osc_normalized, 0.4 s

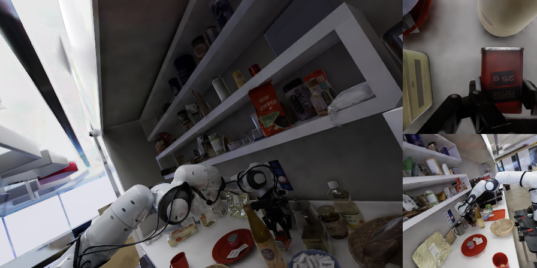R 698 -100 58, -30 -10 -95, -16 99 -5, 46. Camera 141 -663 557, 58 81 10, 76 -49 -43

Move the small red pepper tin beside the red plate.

[-0.004, 0.286, 0.051, 0.002, 0.002, -0.111, 0.86]
